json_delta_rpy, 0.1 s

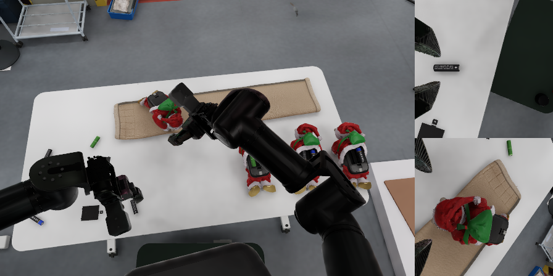R 557 69 119, 35 48 -81, 80 -59 0, 93. L 313 224 59, -6 -2 -100, -36 93 0, 39. Camera 152 -10 922, 41 -2 -91, -1 -100 1

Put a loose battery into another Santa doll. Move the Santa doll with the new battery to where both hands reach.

{"right": {"position": {"x": -2.4, "y": -4.8, "z": 4.3}, "rotation": {"roll": -1.0, "pitch": 0.4, "yaw": 4.3}, "grip": 1.00}, "left": {"grip": 0.42}}
